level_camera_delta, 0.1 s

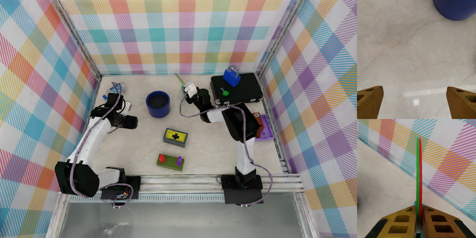R 41 819 679, -46 18 87, 80 -35 50, 5. L -275 798 440, 4 93 37, 99 0 -12, 69. Camera 967, -1 87 50, 100 1 0

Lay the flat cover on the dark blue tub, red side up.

R480492486523482485495 L500500500500500500501
